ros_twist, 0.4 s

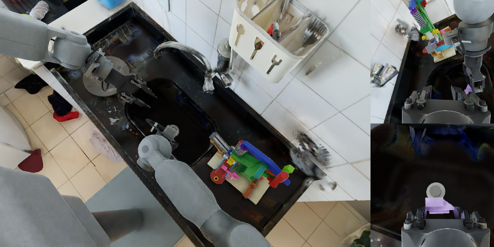R 423 90 152, 31 27 -91, 27 -94 -18, 56. L 437 173 370, 35 -69 -63, -88 -2 -47, 42. Camera 293 -157 1080, 23 25 -94, 73 -68 0

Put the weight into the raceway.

right_twist: {linear: {x: -0.039, y: 0.062, z: 0.090}, angular: {x: 0.18, y: -0.09, z: 0.18}}
right_gripper: {position: 0.015}
left_twist: {linear: {x: -0.012, y: 0.011, z: -0.018}, angular: {x: 0.01, y: -0.23, z: -0.25}}
left_gripper: {position: 0.042}
